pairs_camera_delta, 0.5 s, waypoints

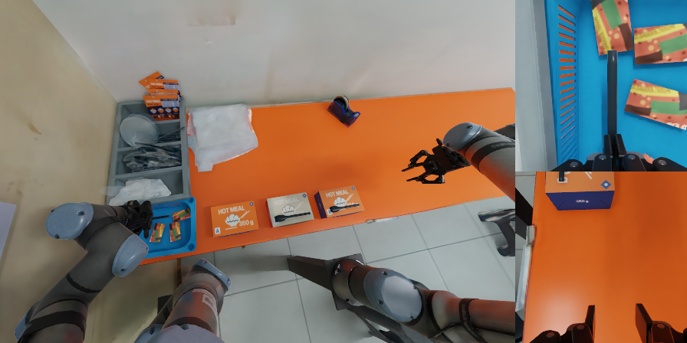R 619 14 742, -42 40 81, -17 -92 36, 41. L -422 179 669, -11 26 96, 16 96 -24, 7. Camera 777, 9 -38 -92

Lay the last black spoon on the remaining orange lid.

R: grip=-1 | L: position x=+2 y=-13 z=-31 rotation rx=+0.3 ry=-0.2 rz=+0.1 grip=-7
